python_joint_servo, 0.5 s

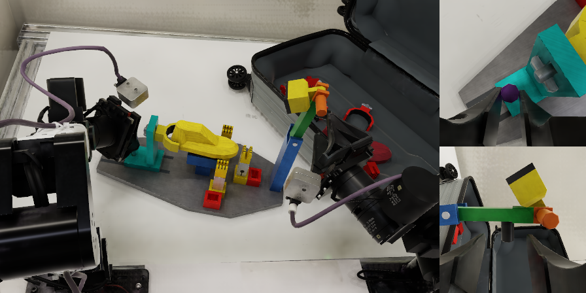R joints 85 56 16 45 57 -90, 178 -84 242, 88 48 5, -1 -9 100, 48. L joints 9 68 25 -1 42 32, 287 250 76, 64 -58 -51, -67 -74 0, 19. Camera -252 190 710, 63 -15 -76, -8 -99 13
right.servo_j([1.486, 0.976, 0.279, 0.783, 0.994, -1.570])
right.gripper.move(0.048)
left.servo_j([0.155, 1.193, 0.440, -0.016, 0.731, 0.562])
left.gripper.move(0.019)

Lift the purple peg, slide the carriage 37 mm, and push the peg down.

right.servo_j([1.486, 0.976, 0.279, 0.783, 0.994, -1.572])
left.servo_j([0.138, 1.202, 0.416, 0.019, 0.719, 0.547])
left.gripper.move(0.000)
